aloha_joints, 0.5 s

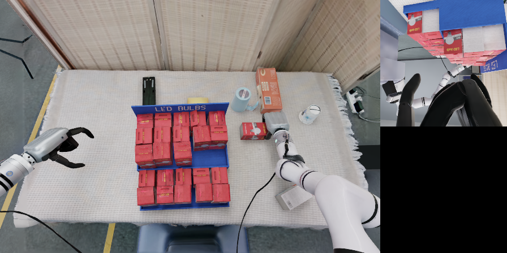R joints 67 -88 -12 -56 -11 34 -29, 554 -328 44, 1 37 -93, 100 -3 0, 56, tips -35 89 124, -48 136 136, -41 83 78, -53 81 63, -67 76 50. L joints 0 -55 -72 -93 20 -22 46, 399 315 269, -11 -86 -50, 99 -14 2, 81, tips 33 78 133, 49 145 142, 41 79 82, 51 81 63, 66 81 50. Camera 217 -2 872, 40 0 -92, -1 -100 0
[-0.006, -0.964, -1.264, -1.620, 0.342, -0.386, 0.799, 0.79, 0.033, 0.078, 0.133, 0.049, 0.145, 0.142, 0.041, 0.079, 0.082, 0.051, 0.081, 0.063, 0.066, 0.081, 0.050, 1.175, -1.535, -0.206, -0.972, -0.187, 0.591, -0.507, 0.55, -0.035, 0.089, 0.124, -0.048, 0.136, 0.136, -0.041, 0.083, 0.078, -0.053, 0.081, 0.063, -0.067, 0.076, 0.050]

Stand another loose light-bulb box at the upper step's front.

[-0.006, -0.964, -1.264, -1.620, 0.342, -0.386, 0.799, 0.86, 0.033, 0.078, 0.133, 0.049, 0.145, 0.142, 0.041, 0.079, 0.082, 0.051, 0.081, 0.063, 0.066, 0.081, 0.050, 1.228, -1.413, -0.208, -1.192, -0.203, 0.701, -0.545, 0.48, -0.036, 0.089, 0.124, -0.048, 0.136, 0.137, -0.041, 0.083, 0.078, -0.053, 0.081, 0.063, -0.067, 0.076, 0.050]
